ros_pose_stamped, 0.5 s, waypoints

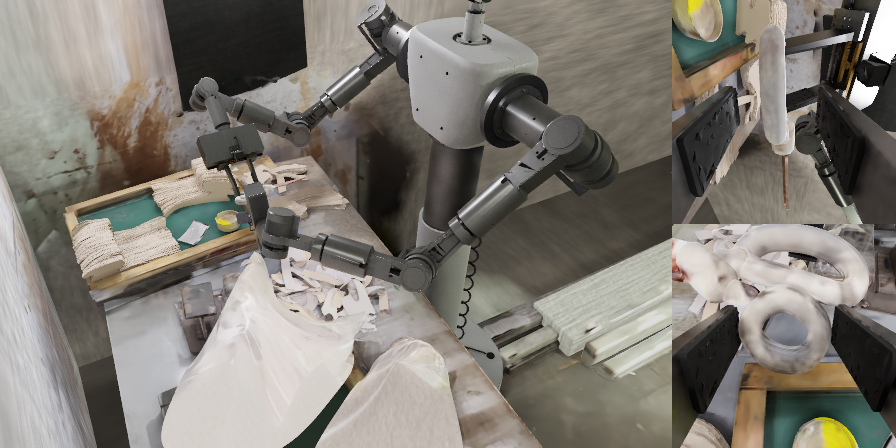R 511 -233 192, -5 77 -64, 100 6 0, 52. L 524 -150 205, -16 -96 -24, 5 -25 97, 44. Camera 904 1137 1126, -35 -72 -60, -90 43 0
right_pose: {position: {x: 0.5110, y: -0.2332, z: 0.1919}, orientation: {x: -0.620, y: -0.661, z: -0.289, w: 0.309}}
right_gripper: {position: 0.0520}
left_pose: {position: {x: 0.5237, y: -0.1504, z: 0.2050}, orientation: {x: 0.786, y: -0.028, z: -0.079, w: 0.612}}
left_gripper: {position: 0.0438}

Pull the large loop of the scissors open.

right_pose: {position: {x: 0.5110, y: -0.2332, z: 0.1918}, orientation: {x: -0.620, y: -0.661, z: -0.289, w: 0.309}}
right_gripper: {position: 0.0110}
left_pose: {position: {x: 0.5188, y: -0.1796, z: 0.1947}, orientation: {x: 0.786, y: -0.032, z: -0.077, w: 0.613}}
left_gripper: {position: 0.0434}
